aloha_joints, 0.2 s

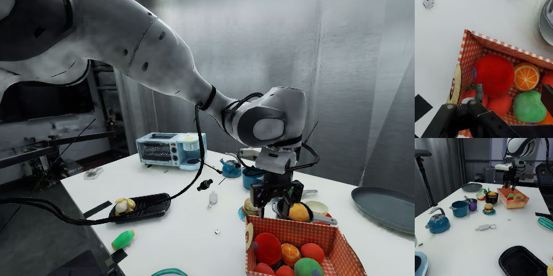R joints 0 22 -28 -108 14 124 98, 554 -260 155, -4 4 -100, 74 -67 -5, 70. Camera 144 -400 515, 71 65 -29, 66 -75 -7
[-0.003, 0.376, -0.482, -1.893, 0.237, 2.171, 1.719, 0.80]

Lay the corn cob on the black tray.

[0.099, 0.216, -0.384, -2.160, 0.188, 2.327, 1.422, 0.79]
